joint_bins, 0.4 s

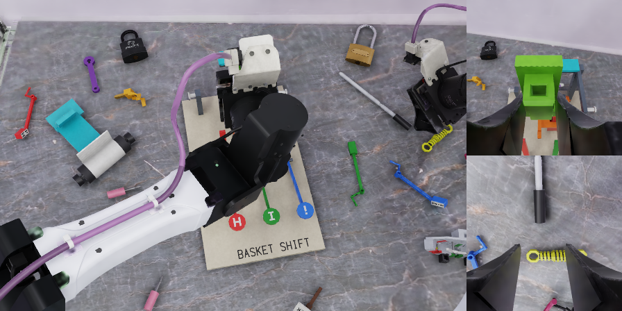R joints -13 123 98 -47 -22 -51, 465 -368 71, 37 31 -88, 67 -74 2, 47. L joints -53 106 85 5 -62 -15, 413 4 276, 97 18 -14, 18 -98 0, 28. Camera 5 6 868, 42 1 -91, 0 -100 -1

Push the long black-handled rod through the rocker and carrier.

129 131 125 134 128 129 132 128 128 128 128 128 128 0
